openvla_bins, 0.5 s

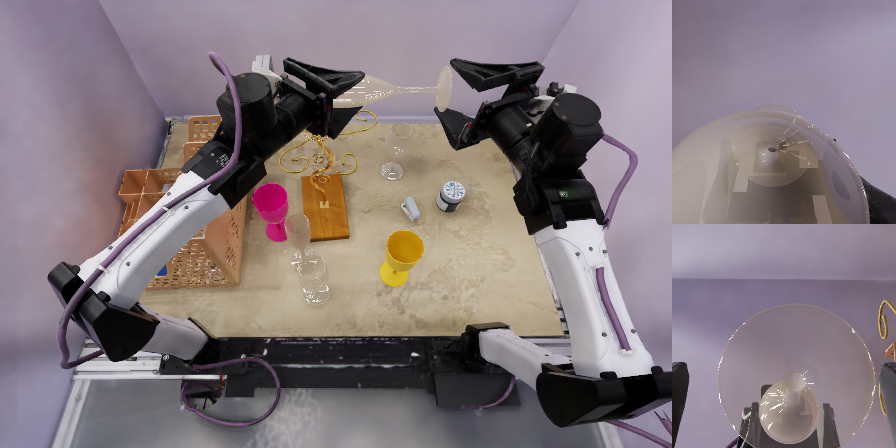R 193 -222 564, -38 -81 44, -1 48 88, 87. L 27 -220 566, 65 -66 38, 1 -49 -87, 55. Camera 859, 0 -48 -88

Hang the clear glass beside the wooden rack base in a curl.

128 128 129 127 128 128 255 128 128 128 128 128 128 118
